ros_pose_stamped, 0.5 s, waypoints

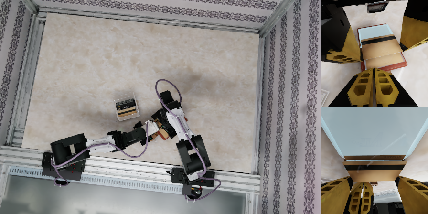R 214 -143 28, -24 18 -95, -66 -75 2, 84. L 205 -97 18, 44 -62 -66, -82 -58 0, 0. Camera 55 -150 1451, 18 2 -98, 11 -99 0
right_pose: {position: {x: 0.2142, y: -0.1431, z: 0.0278}, orientation: {x: -0.925, y: 0.347, z: 0.145, w: 0.045}}
right_gripper: {position: 0.0844}
left_pose: {position: {x: 0.2050, y: -0.0970, z: 0.0179}, orientation: {x: 0.807, y: -0.419, z: 0.369, w: 0.191}}
left_gripper: {position: 0.0000}

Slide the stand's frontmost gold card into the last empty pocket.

right_pose: {position: {x: 0.2138, y: -0.1433, z: 0.0279}, orientation: {x: -0.925, y: 0.347, z: 0.146, w: 0.044}}
right_gripper: {position: 0.0789}
left_pose: {position: {x: 0.2029, y: -0.0937, z: 0.0116}, orientation: {x: 0.808, y: -0.424, z: 0.364, w: 0.188}}
